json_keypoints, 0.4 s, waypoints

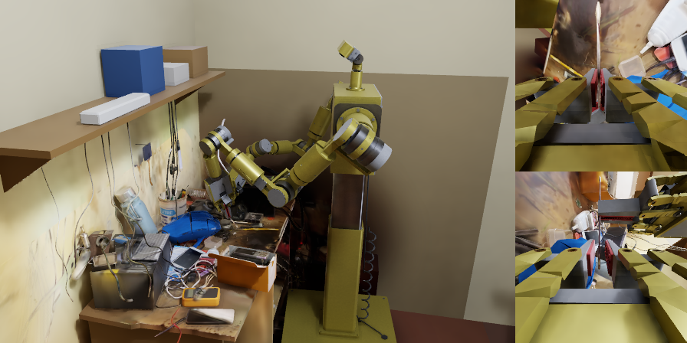R 511 107 159, 24 88 -41, 10 39 91, 15. L 474 164 152, -11 -39 -92, 77 55 -32, 4. Camera 126 1768 928, 13 -93 -34, -99 -14 0
{"right": {"points": [482.1, 1.5, 207.4, 508.8, 100.7, 142.9, 512.3, 114.3, 174.6]}, "left": {"points": [487.2, 210.8, 261.5, 483.6, 170.8, 147.7, 465.1, 157.4, 155.6]}}

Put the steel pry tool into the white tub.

{"right": {"points": [483.0, 6.1, 205.8, 510.4, 105.7, 142.9, 513.5, 117.7, 170.6]}, "left": {"points": [487.2, 210.8, 261.4, 482.2, 169.7, 148.4, 466.8, 158.7, 154.8]}}
